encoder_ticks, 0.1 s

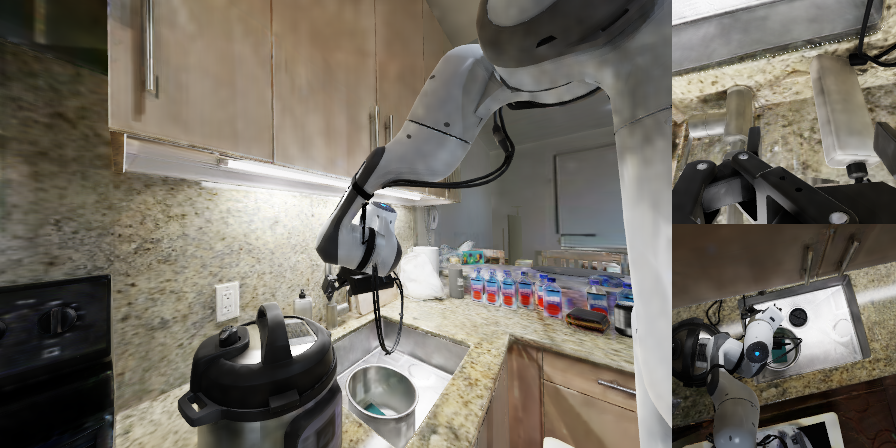R joints -8 1 -3 -141 34 182 -29, 586 -181 211, 58 -18 -80, 29 96 -1, 75. Camera 117 321 436, 69 -73 1, -73 -69 -2
1952,2064,2014,439,2432,4114,1723,75

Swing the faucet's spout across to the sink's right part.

1961,2086,1995,495,2356,4095,1797,75
